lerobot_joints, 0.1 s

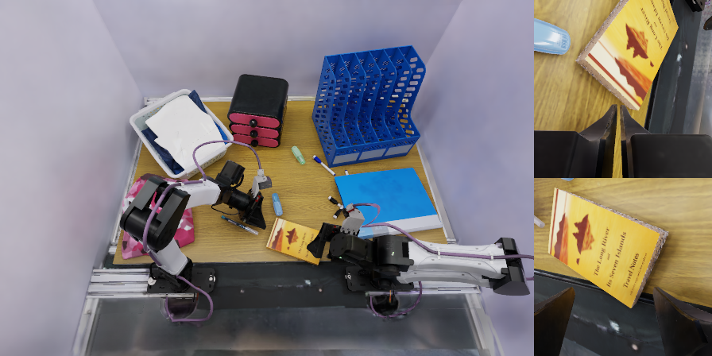R joints 79 35 19 -38 29 77, 85 -127 76, 57 42 -71, 3 -87 -49, 81. L joints -30 96 41 -12 57 11, 170 50 53, -23 -83 -51, -71 -21 67, 3. Camera -170 42 962, 49 0 -87, -1 -100 0
{"right_j1.pos": 79.0, "right_j2.pos": 34.9, "right_j3.pos": 19.4, "right_j4.pos": -38.3, "right_j5.pos": 29.0, "right_j6.pos": 77.0, "right_grip.pos": 96, "left_j1.pos": -30.1, "left_j2.pos": 95.7, "left_j3.pos": 41.0, "left_j4.pos": -11.8, "left_j5.pos": 57.0, "left_j6.pos": 11.4, "left_grip.pos": 4}

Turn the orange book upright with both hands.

{"right_j1.pos": 77.9, "right_j2.pos": 36.4, "right_j3.pos": 17.7, "right_j4.pos": -33.1, "right_j5.pos": 28.4, "right_j6.pos": 75.4, "right_grip.pos": 96, "left_j1.pos": -30.9, "left_j2.pos": 97.2, "left_j3.pos": 39.9, "left_j4.pos": -6.6, "left_j5.pos": 56.4, "left_j6.pos": 9.3, "left_grip.pos": 4}
